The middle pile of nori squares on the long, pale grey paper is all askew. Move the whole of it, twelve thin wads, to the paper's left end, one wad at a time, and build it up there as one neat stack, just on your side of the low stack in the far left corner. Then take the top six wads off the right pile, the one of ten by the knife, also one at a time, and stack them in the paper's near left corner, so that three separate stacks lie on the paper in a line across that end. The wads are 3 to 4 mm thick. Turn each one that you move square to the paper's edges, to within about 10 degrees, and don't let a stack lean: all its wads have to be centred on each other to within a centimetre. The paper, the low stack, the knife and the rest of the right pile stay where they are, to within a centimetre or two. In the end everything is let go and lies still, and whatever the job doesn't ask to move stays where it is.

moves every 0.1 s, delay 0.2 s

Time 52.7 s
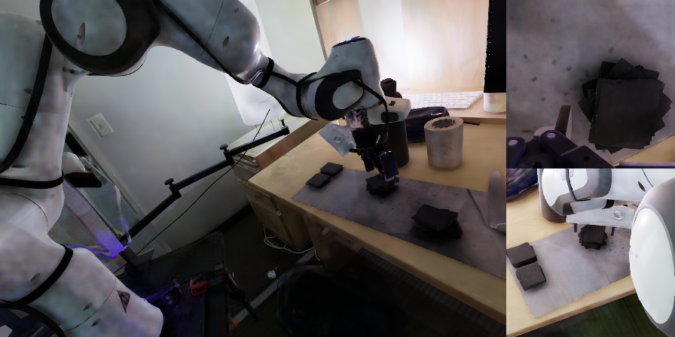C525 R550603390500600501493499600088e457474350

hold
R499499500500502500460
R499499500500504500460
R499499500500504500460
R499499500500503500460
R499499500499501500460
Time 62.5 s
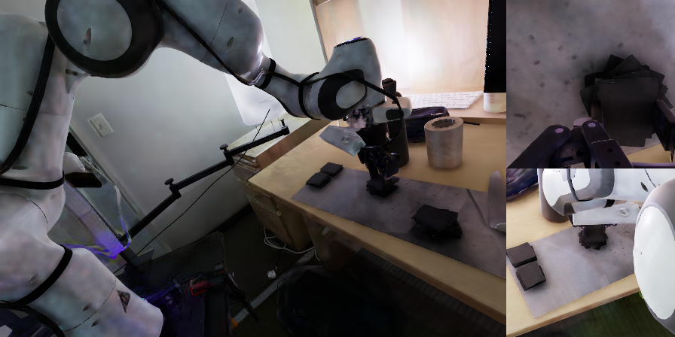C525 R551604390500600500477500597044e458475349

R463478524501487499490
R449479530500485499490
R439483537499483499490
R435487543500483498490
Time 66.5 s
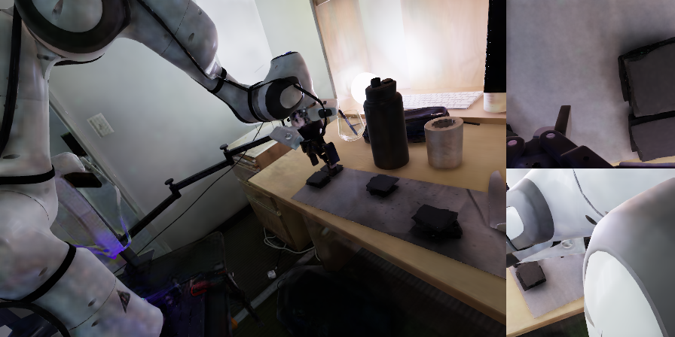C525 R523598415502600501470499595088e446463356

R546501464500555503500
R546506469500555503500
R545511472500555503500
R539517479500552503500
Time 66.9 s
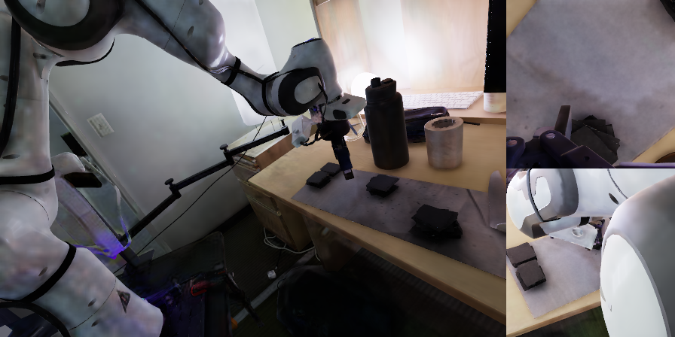C525 R536596400503600501524499597088e448464354

R534521484501550503500
R524525493501541503500
R517526499501534503500
R510524505500522503500
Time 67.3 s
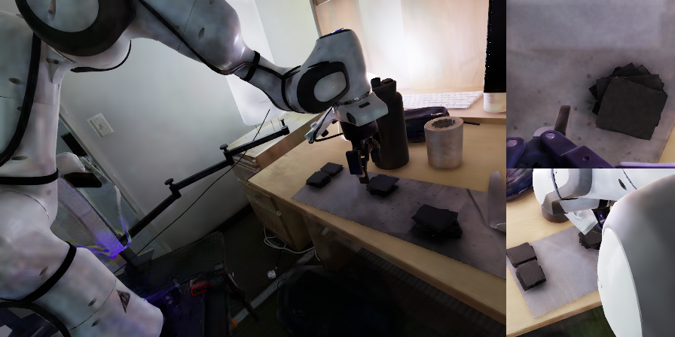C525 R547597389503600500569498572088e451468355

R506521508500513503500
R503517509500507503500
R503514508500504503500
R502511507501503503500
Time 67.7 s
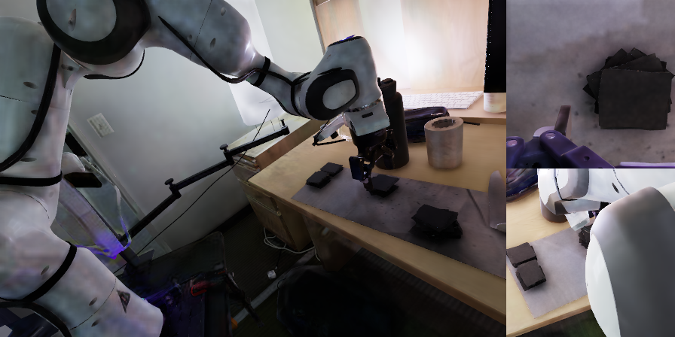C525 R550602388503600500583498555088e453472356

R502510506501502503500
R502509506501502503500
R502509506501502503500
R502509506501502503500
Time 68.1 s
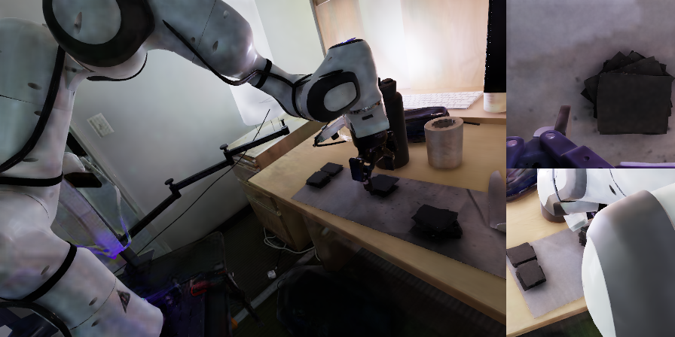C525 R550603388503600500584498554088e454473357

R502509506500502503500
R502508505
R502506504
R501503503
hold
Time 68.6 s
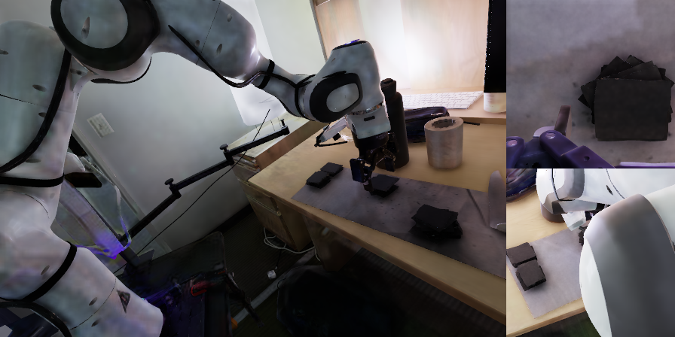C525 R550605389501600500585500553088e455475358

hold
R499497500
R499498499
R498498499
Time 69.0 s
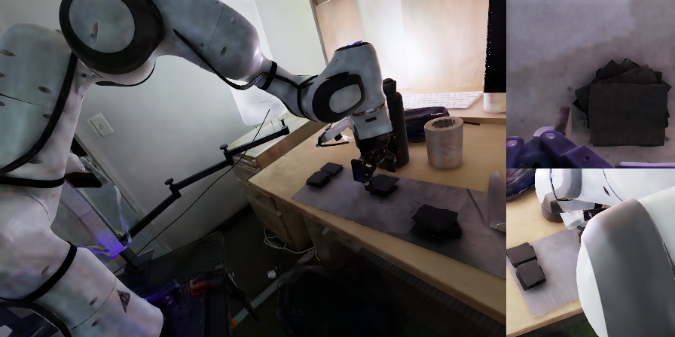C525 R551606390500600500585500553088e455476358

R498499499
R498499499
R498499499
R498499499
R498499499
R498499499
R498499499
R498499499
R498499499
R498499499
R498498499
R499498499
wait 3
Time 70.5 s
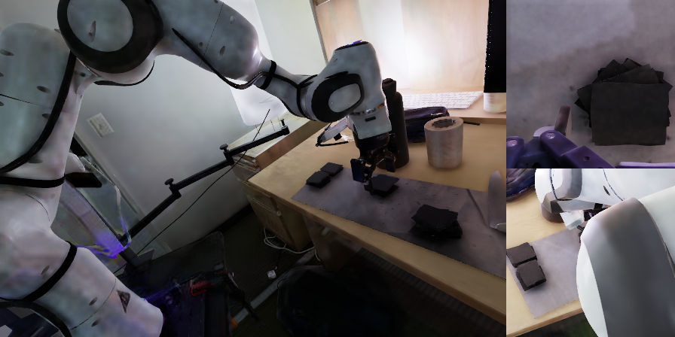C525 R550605390500600500585500553088e455476358

hold
hold
R501501500500500499460
R501501500500500499460
R501501500500500499460
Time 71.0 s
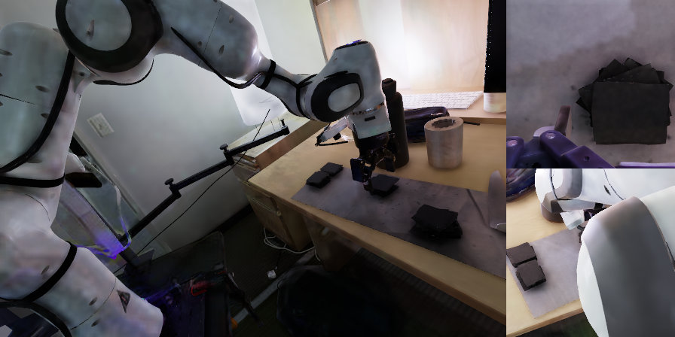C525 R550605390500600500585500552087e455476358

R501500501500500499460
R502500501501500499460
R502500501501500499460
R501501500500500499460
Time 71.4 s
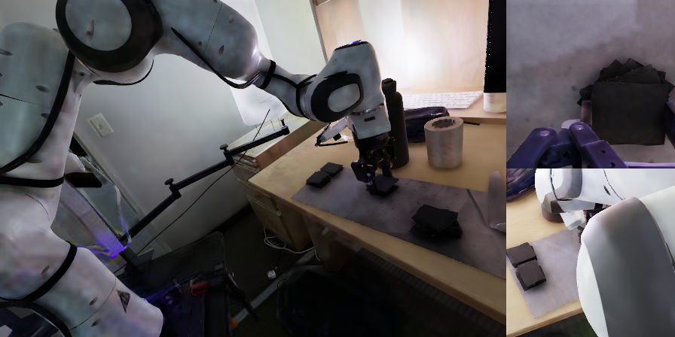C525 R550605390500600500585500552056e455475358

R500501500500500500460
R500500500500500500460
hold
R500496500
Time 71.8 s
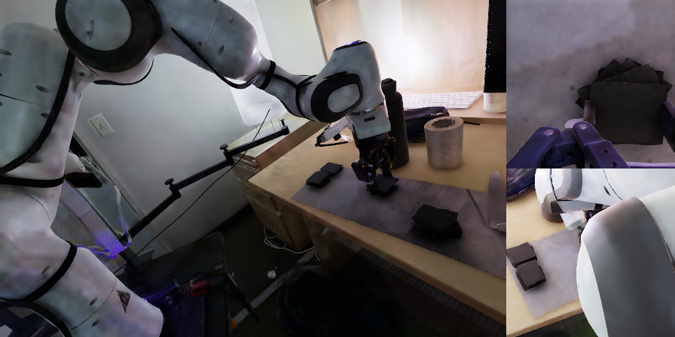C525 R550605390500600500585500552054e455475358

R500491500
R495483505500487500490
R489476509500474500490
R476476519500460501490
R465479527500452501490
R455485533500448502490
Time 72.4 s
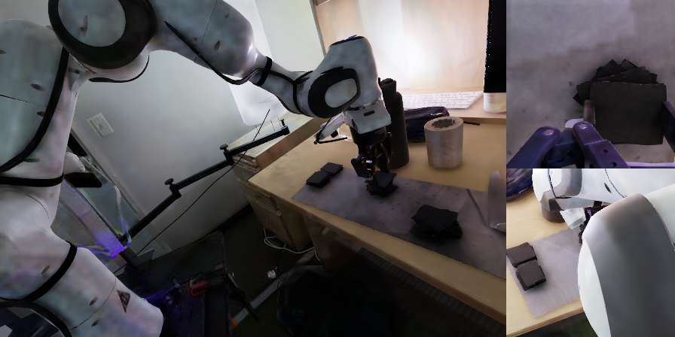C525 R550601392502600500578499563054e453473358

R450491536500446501490
R449495537500446500490
R449497537500446500490
R452499535500445500490
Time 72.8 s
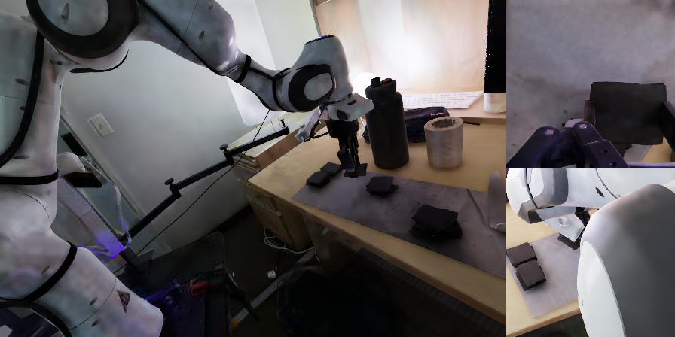C525 R537597403500600500538500592054e449467357

R456499533500445500490
R464502527500448499490
R471504522500451499490
R482508514500458499490
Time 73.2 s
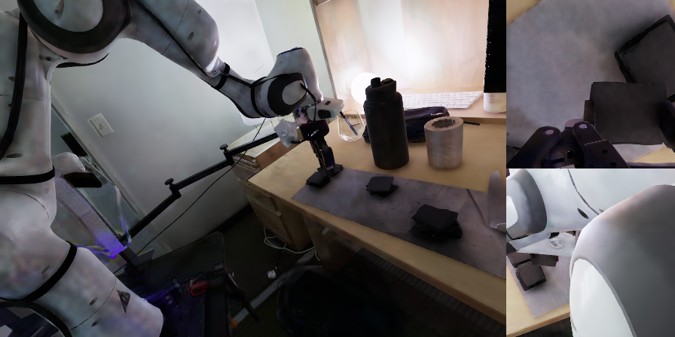C525 R522598416499600500486499599054e445463358

R490511508500465500490
R499511503501477500490
R505511500501487500490
R508511500501493500490
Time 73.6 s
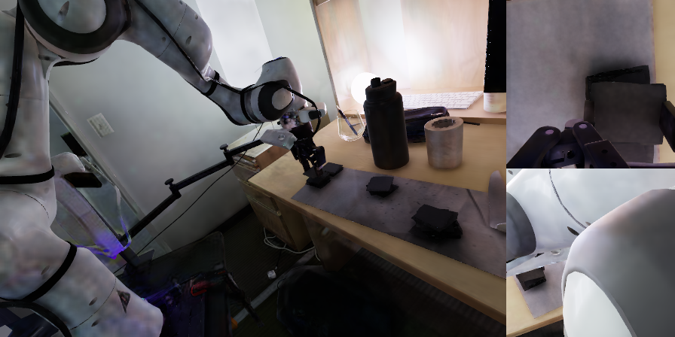C525 R513600422499600499449500586054e444463358

R508510500501495500490
R508507502501496499490
R508505502501496499490
R508504502501497499490
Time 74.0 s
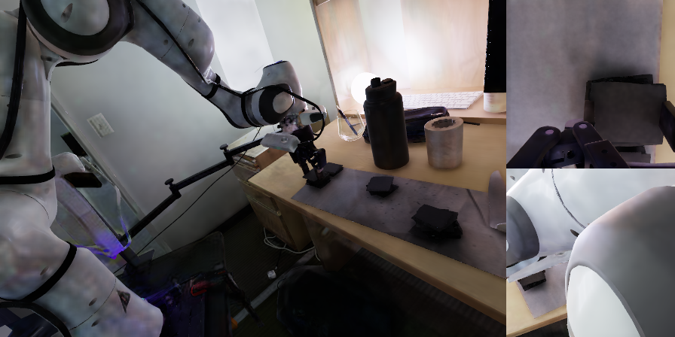C525 R513602421499600500443500582054e445463358

R507503502501497500490
R507503502501497500490
R507503502
R507503502
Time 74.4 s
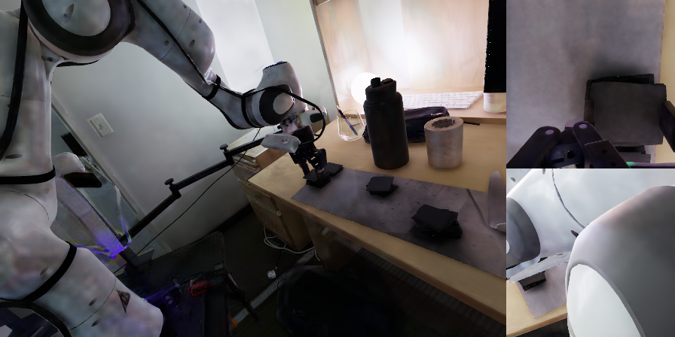C525 R513602421500600500442500582054e445464358

R506502502
R504501503
R502500503
hold
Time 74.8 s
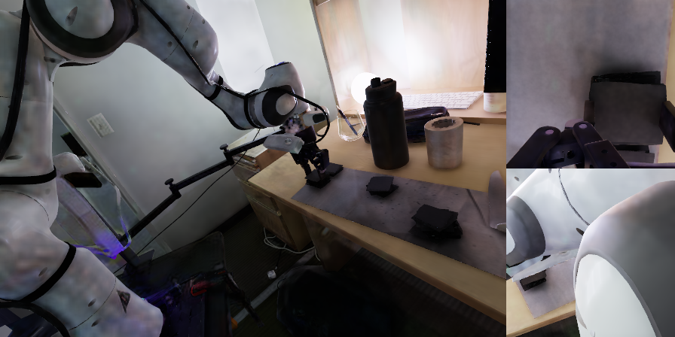C525 R515603421500600501441499581054e447465358

hold
hold
R498500498
R498500498
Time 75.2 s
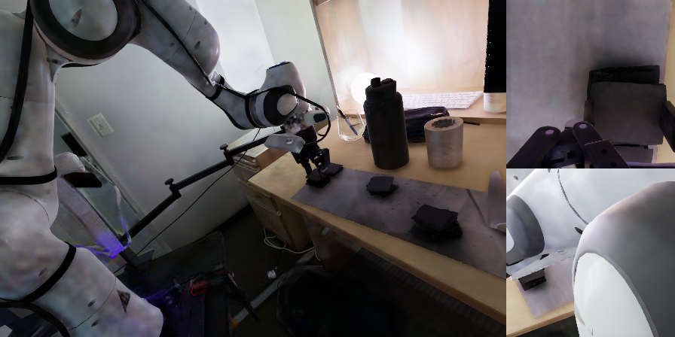C525 R515603422500600501441499581054e447465358

R498500498
R498500498
R498500498
R498500498
R498500498
R499500498
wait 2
R499499499500500500534
R500499499500500500534
R500499499500500500534
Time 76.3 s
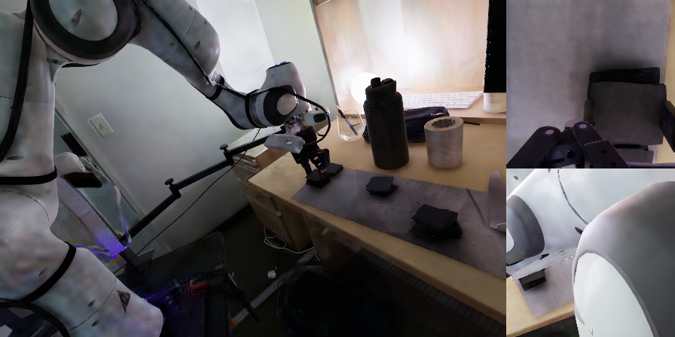C525 R515603422499600501441499581054e447465358

R500499499500500500528
R500499499500500500519
R500499499500500500510
R500493499
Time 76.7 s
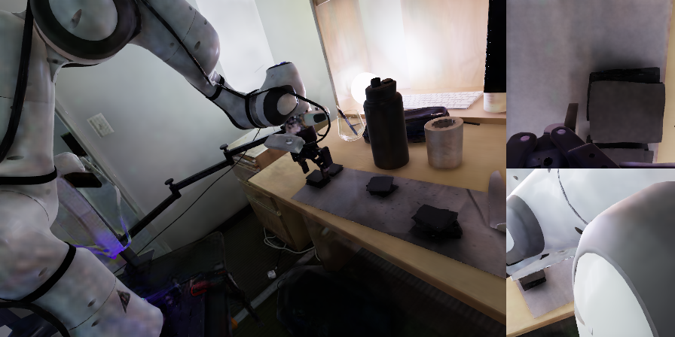C525 R515603422499600501441499581082e447465358

R500488499
R510483490500512500500
R519479482500525500500
R533481471500537500500
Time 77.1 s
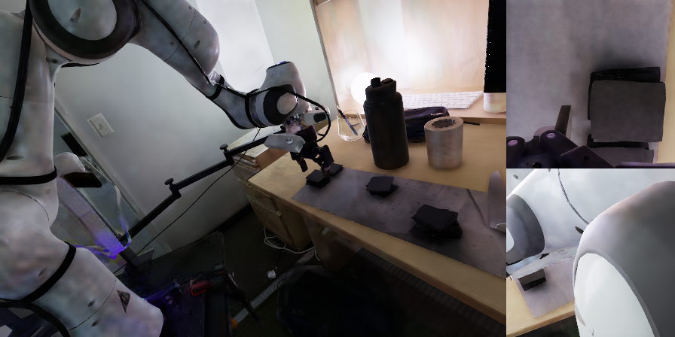C525 R515603422499600500441499581088e447465358

R542485464500545500500
R551491459501548500500
R556496457501550501500
R556501459502550501500
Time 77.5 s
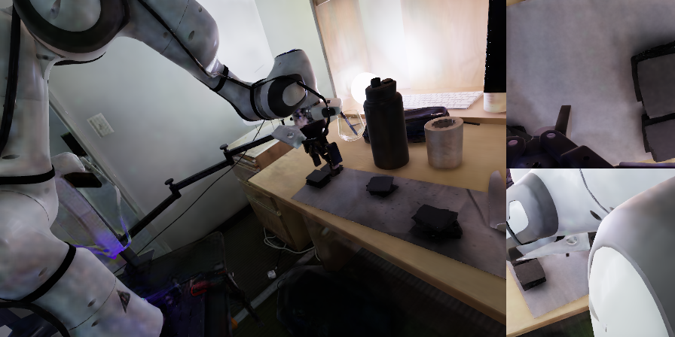C525 R525598412501600499471501596088e447463355

R556506462502551501500
R550514471502549501500
R544520478502546501500
R532525490501539500500
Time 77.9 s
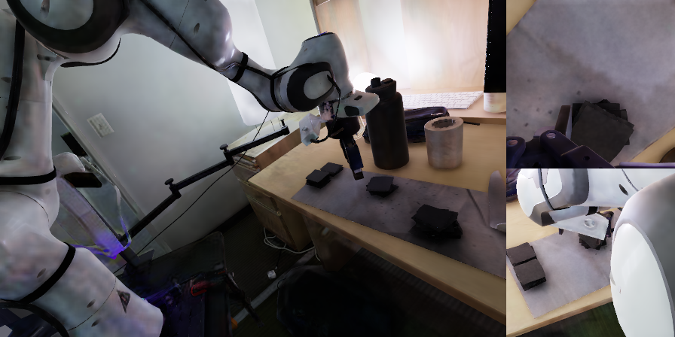C525 R540596395501600499520501598088e450465353

R522527498501532500500
R513525505501521501500
R509521509501513500500
R508515510501507500500
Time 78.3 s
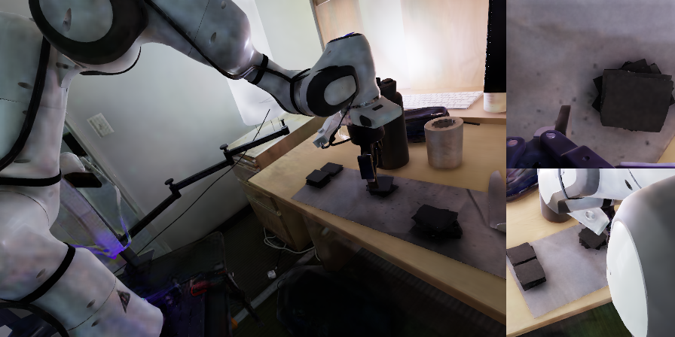C525 R548601388500600499554501584088e454471353

R507511509501505499500
R507507509502504499500
R507505508502504499500
R507504508502503499500
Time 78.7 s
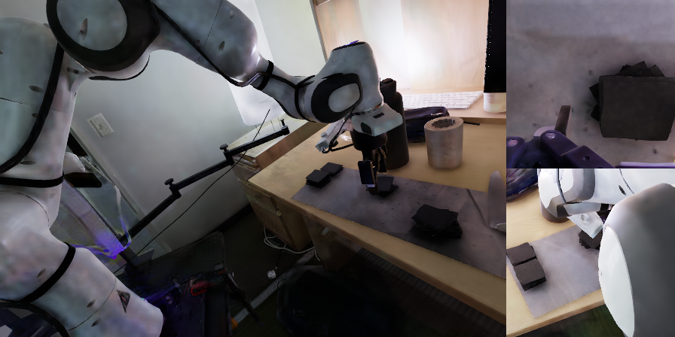C525 R549605388499600499559501581088e456474355

R507504507501503499500
R506505507501503499500
R505505506
R504504504
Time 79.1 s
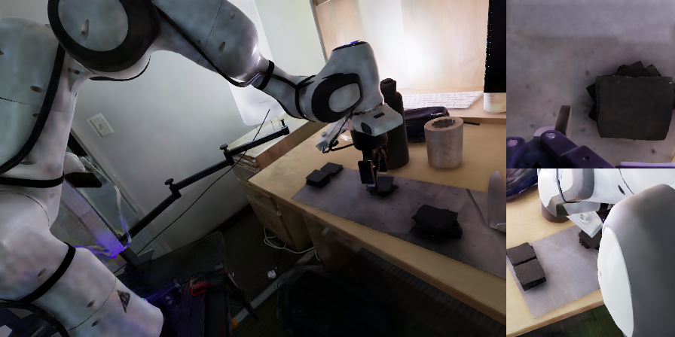C525 R549605389500600499560501580088e456474355

R503503503
R502501501
hold
hold
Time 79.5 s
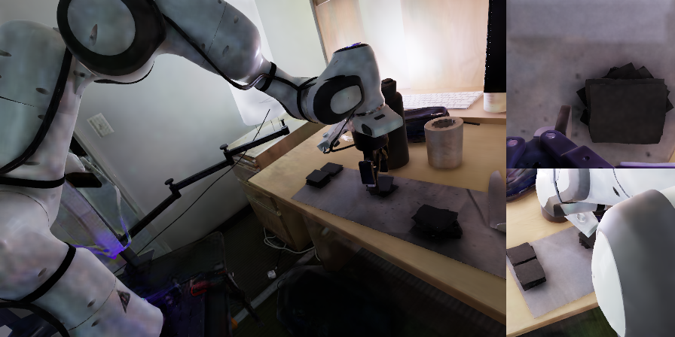C525 R550606390500600500561500579088e457476356

hold
hold
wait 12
R499499499500499500460
R499499499500498500460
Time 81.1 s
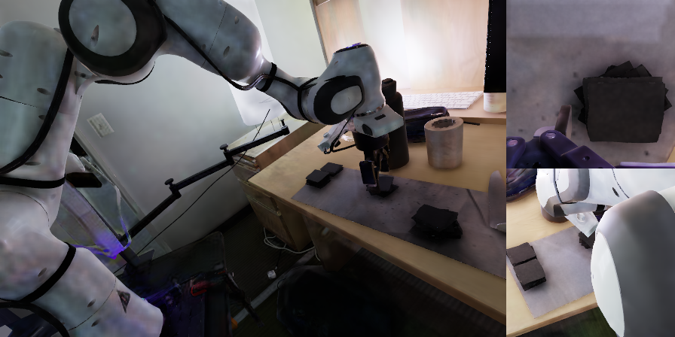C525 R551607391500600500561500579088e457476356

R499499499500498500460
R499499499500498500460
R499499499500498500460
R499500499500498500460
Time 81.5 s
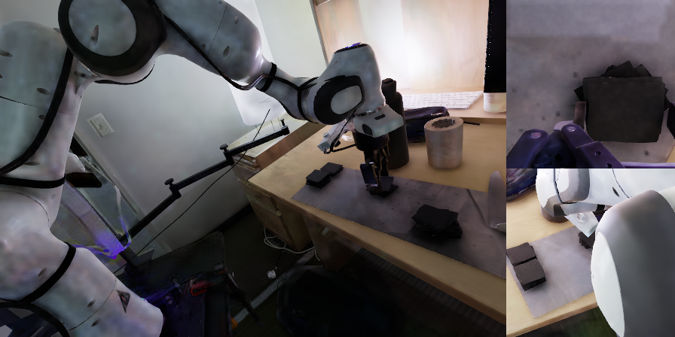C525 R551606391500600500561500579062e457476356

R499500499500499500460
R500501500500499500460
R501500500500499500460
hold
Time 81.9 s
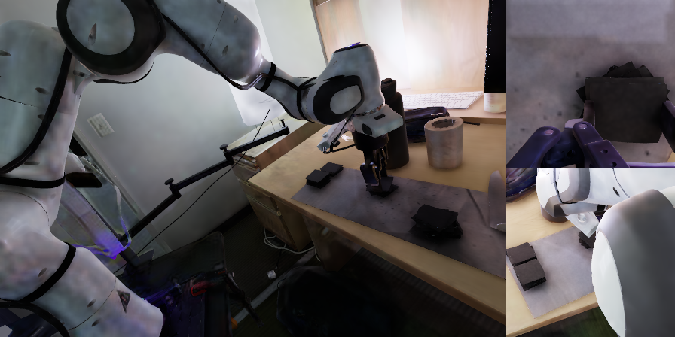C525 R550606390500600500561500580054e456476356

R501494500
R501488500
R494478506500488500490
R487470510500476501490
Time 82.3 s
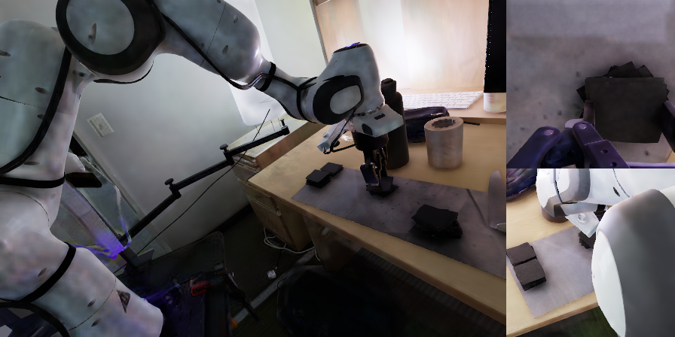C525 R551606390501600500560500580054e456475356

R470471523500465501490
R456475531499459502490
R443484540499455502490
R436491544499454502490
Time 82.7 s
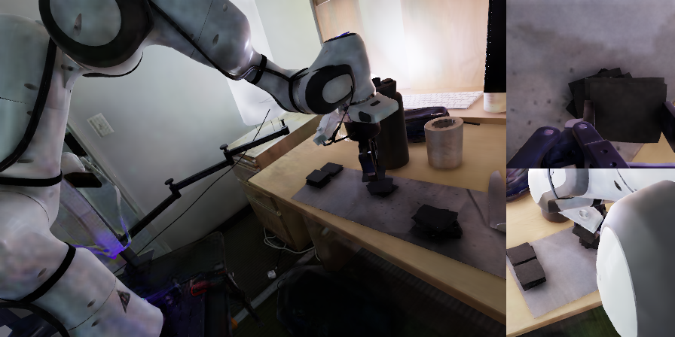C525 R548599396502600501539498592054e453471355

R438497544499453501490
R442500542499453500490
R452503535499455499490
R460505529499457499490
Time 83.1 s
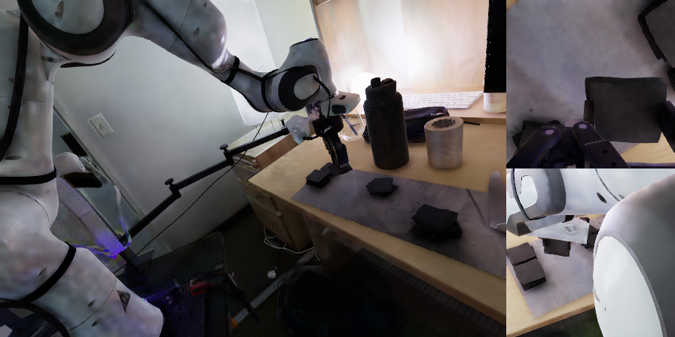C525 R529596411499600501491499600054e448465356

R473509520500465499490
R482512513500472499490
R493513505500483499490
R500513501500491499490
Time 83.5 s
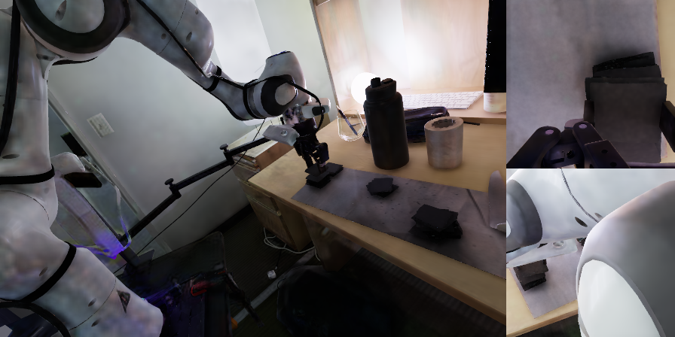C525 R516598422499600501451499587054e445463357

R505512500500496500490
R507511500
R508509501
R508507501
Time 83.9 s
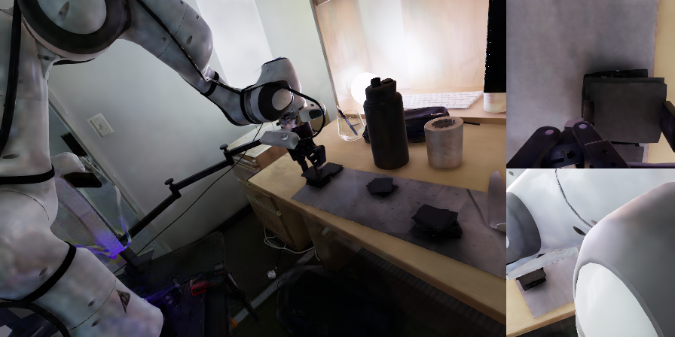C525 R513600422499600500441499581054e445463357

R509506502
R509506502
R509506502
R509505502
R507504502
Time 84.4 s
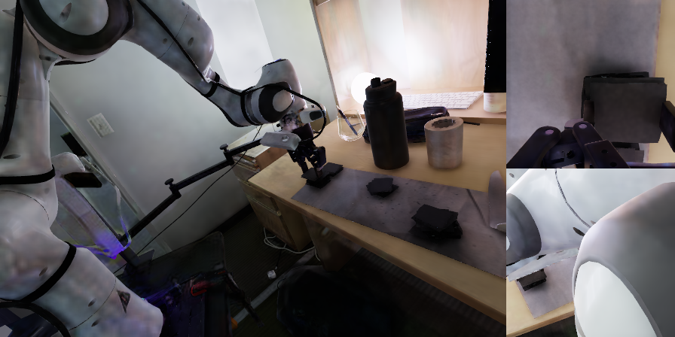C525 R513601422499600500440499580054e446463358

R505502503
R502501502
hold
hold
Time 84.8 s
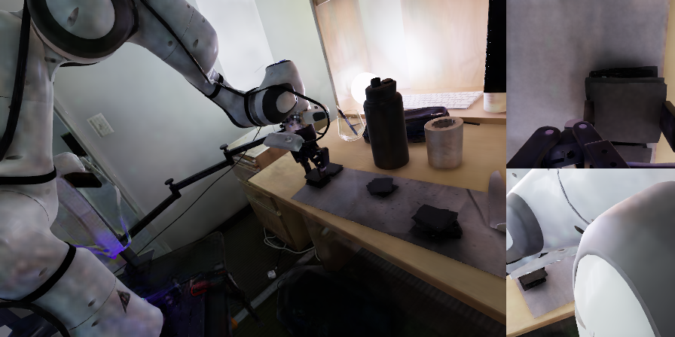C525 R515602422499600501441499581054e447465358

R498499500
hold
hold
hold
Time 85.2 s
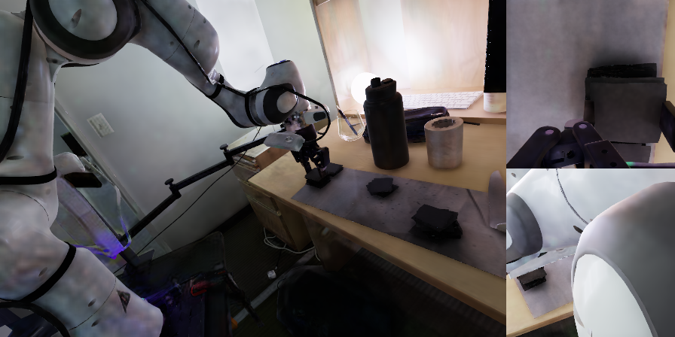C525 R515602423499600501441499581054e447465358

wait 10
R499499499499500500534
R499499499499500500534
R499499499500500500534
R500499500500501500527
R500499500500501500519
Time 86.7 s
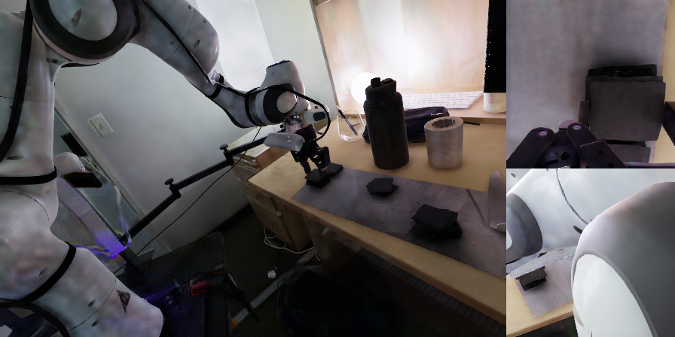C525 R515602423499600500440499580065e447465358

R500499500500500500510
R500493499
R501487499
R511483490500510500500
